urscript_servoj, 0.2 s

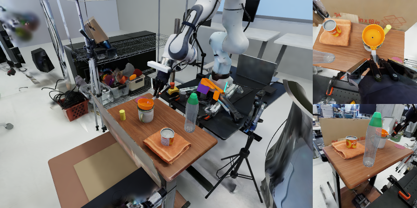R joints -1 7 2 -145 78 176 90, 523 -51 123, 47 9 -88, 24 -97 3, 18. Camera 1000 608 642, -48 -66 -58, -81 59 0
servoj([-0.0090, 0.1161, 0.0382, -2.5275, 1.3567, 3.0714, 1.5699])
rq_move(202)

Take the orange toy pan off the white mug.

servoj([-0.0225, -0.0337, 0.0216, -2.6638, 1.3337, 2.9361, 1.4130])
rq_move(254)
